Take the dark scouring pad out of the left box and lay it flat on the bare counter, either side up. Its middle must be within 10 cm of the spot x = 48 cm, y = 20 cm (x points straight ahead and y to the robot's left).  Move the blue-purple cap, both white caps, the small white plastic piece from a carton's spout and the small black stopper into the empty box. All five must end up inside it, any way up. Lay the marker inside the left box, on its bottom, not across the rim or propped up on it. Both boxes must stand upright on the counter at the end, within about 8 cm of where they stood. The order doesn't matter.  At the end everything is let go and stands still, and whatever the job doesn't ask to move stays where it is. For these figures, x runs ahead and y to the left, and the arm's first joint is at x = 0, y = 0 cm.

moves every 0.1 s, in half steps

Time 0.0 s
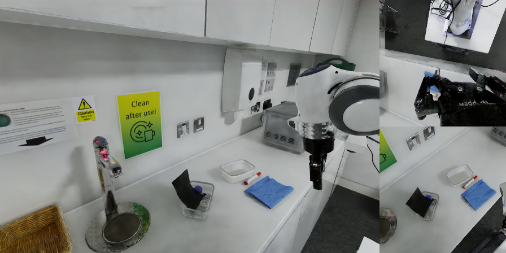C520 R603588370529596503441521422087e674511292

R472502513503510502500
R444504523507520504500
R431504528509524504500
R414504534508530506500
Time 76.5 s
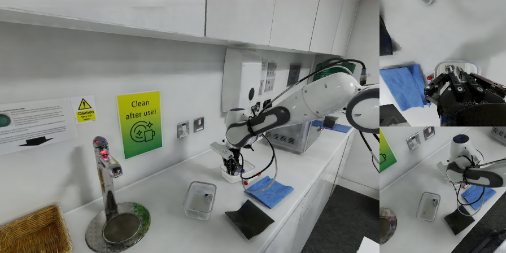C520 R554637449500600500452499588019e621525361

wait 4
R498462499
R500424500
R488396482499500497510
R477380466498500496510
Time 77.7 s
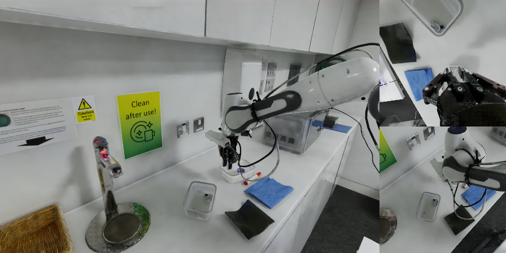C520 R545618437499600499451500587029e623519353

R453510427501506488500
R456506429501506488500
R458504430503506488500
R458502430503506488500
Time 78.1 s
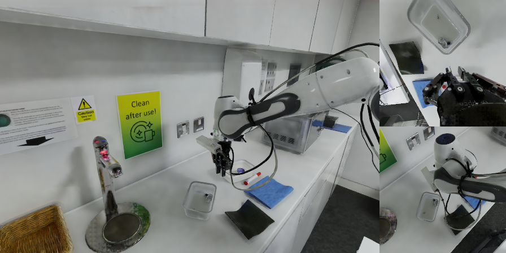C520 R535620425501600497452503588029e620519350

R460504434503504488500
R476502457505504489500
R482504466505504489500
R486504474505506489500
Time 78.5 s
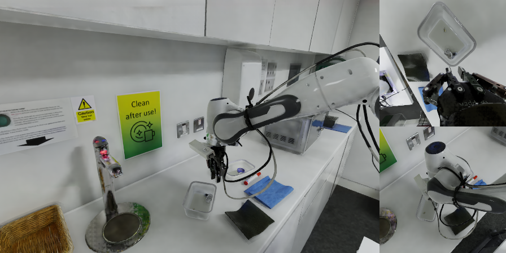C520 R529620415502600496453504588029e618519348

R486506474505504489500
R484506477505504489500
R486506481506504492500
R489506488506504492500
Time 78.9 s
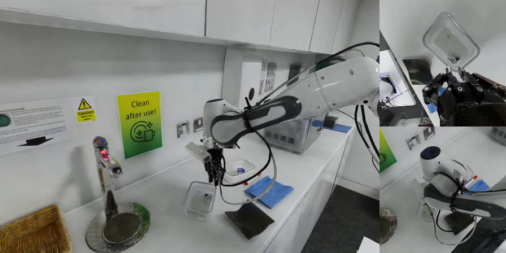C520 R526621410504600496453505588029e617519347

R492508494506504492500
R494508498506504492500
R494508498506504492500
R494510498506504492500
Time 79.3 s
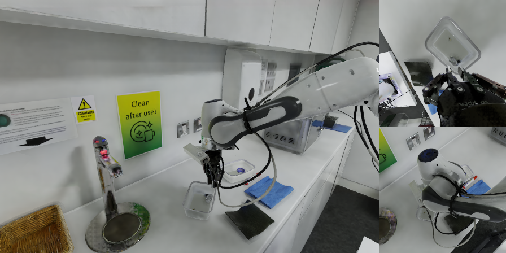C520 R525621408504600496453506588029e617519346

R494510498506504492500
R496510502506504492500
R498510506506502492500
R501508510506502492500
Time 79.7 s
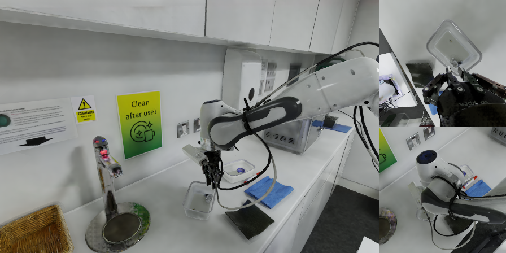C520 R524621406504600496454506588029e617519346

R501508513506502492500
R503508514506502492500
R501508513506504492500
R498508513504502493500
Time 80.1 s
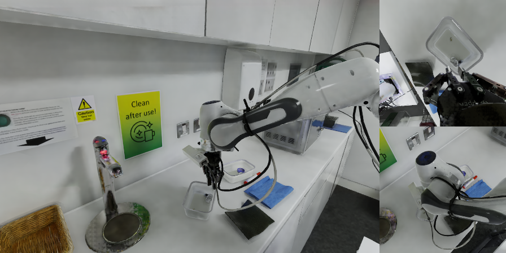C520 R525622407506600497454506589029e616519346

R493504510503502495500
R492500509
R493498507
R497498505
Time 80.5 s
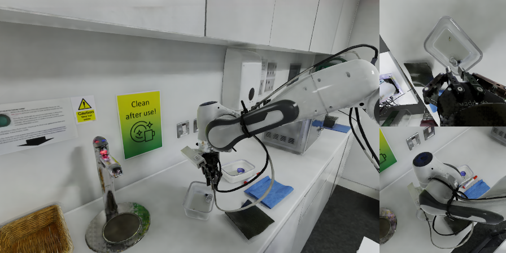C520 R524622407508600498455505589029e615520346

R499498504
hold
hold
hold
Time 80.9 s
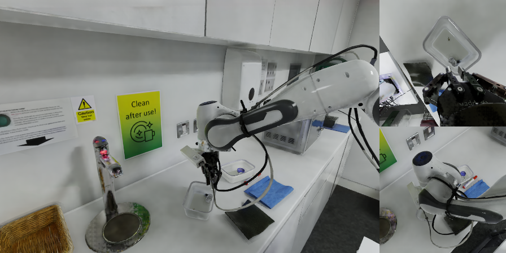C520 R524622408508600498455505589029e615521347

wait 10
R484504492
R467506485
R467516485
R469524489
R478532497
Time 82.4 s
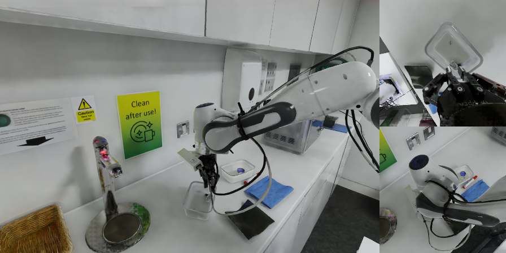C520 R521624405509600498454506588029e613522346

R483536503
R484536509
R484536509
R484536509
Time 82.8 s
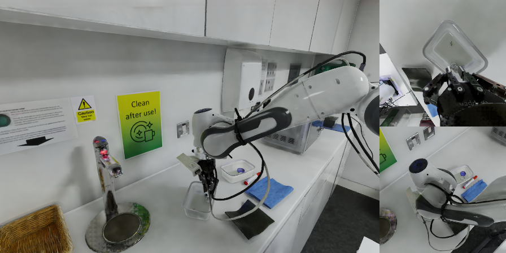C520 R521629405510599497454507588029e611523347

R486538507502502504500
R488538507502502504500
R488540507502502504500
R491540506
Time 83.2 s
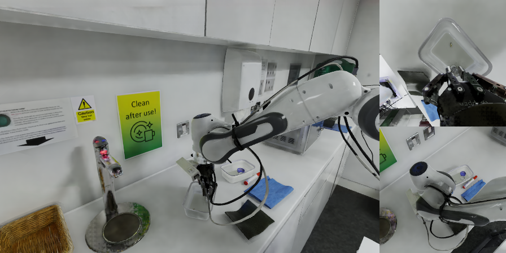C520 R520634405509600497454507588029e609525349

R492540504
R495530504
R496518502
R499510504504502505500
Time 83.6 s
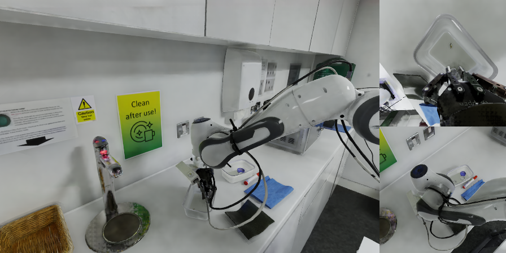C520 R520638405509599497454507588029e608527350

R504504508504502505500
R506504509
R507502512
R504500508
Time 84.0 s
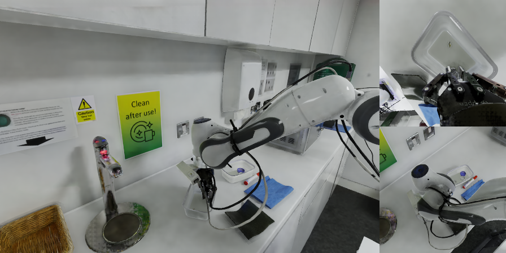C520 R520638406509600497454507589029e608527350

R504500505
R499500509
R497500512
R493500517
R491500520
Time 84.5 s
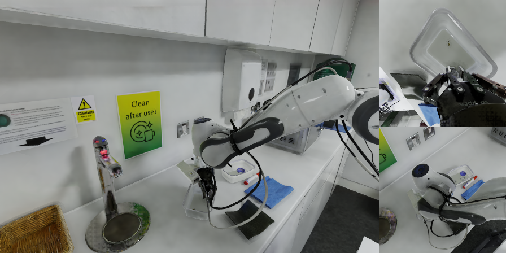C520 R521638407509600498455506589029e608527350

R489500519
R489500517
R488502514
R489502512
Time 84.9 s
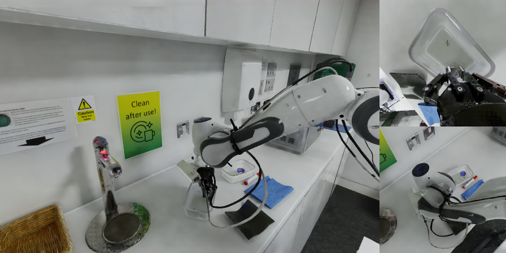C520 R521638408509600498455506589029e608527350

R493504510501488503500
R496504507498478503500
R499504504498470503500
R500502500498464503500
